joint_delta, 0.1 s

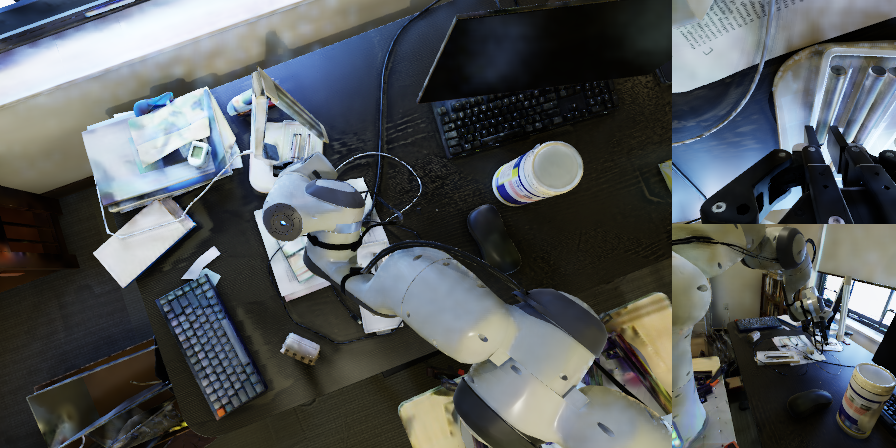R joints 32 61 -7 -73 -35 146 87, 739 308 34, 43 -24 -87, 47 88 -1, 15. Camera 498 333 1048, 8 -3 -100, -39 -92 0

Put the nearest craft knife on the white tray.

R500508498507499505505499
